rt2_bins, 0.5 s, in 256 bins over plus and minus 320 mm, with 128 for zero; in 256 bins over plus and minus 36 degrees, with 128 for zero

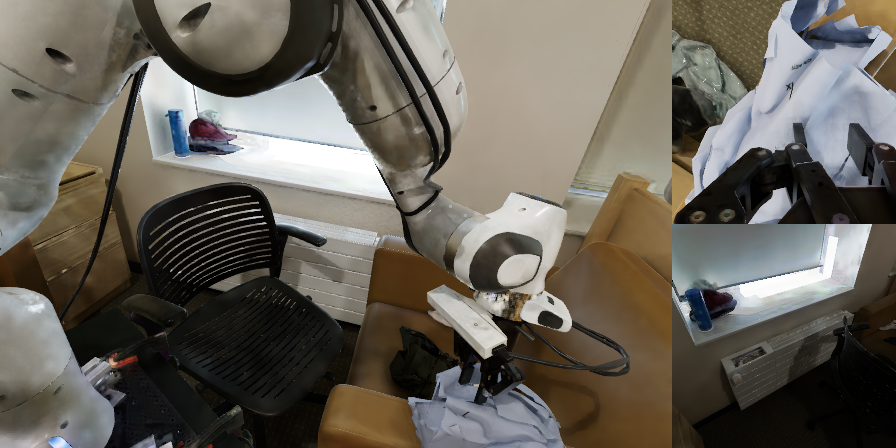R 482 -414 15, -17 -5 -98, 53 84 -13, 37. Camera 22 -429 526, 70 52 -48, 62 -78 7

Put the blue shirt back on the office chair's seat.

0 127 128 123 128 128 128 149
